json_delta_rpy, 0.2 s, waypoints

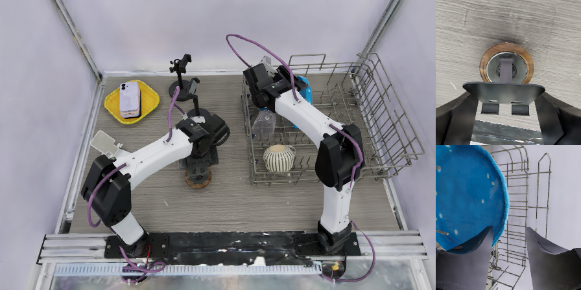R 454 -235 239, 66 -68 -33, 3 -42 91, 40. L 242 108 118, 36 14 -92, 18 -98 -8, 68. Camera -173 32 968, 50 1 -87, -1 -100 -1

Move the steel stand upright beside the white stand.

{"right": {"rotation": {"roll": -0.1, "pitch": 0.1, "yaw": 0.0}, "grip": 0.45}, "left": {"position": {"x": 39.5, "y": 51.2, "z": 24.2}, "rotation": {"roll": -1.5, "pitch": 0.5, "yaw": -0.8}, "grip": 0.31}}
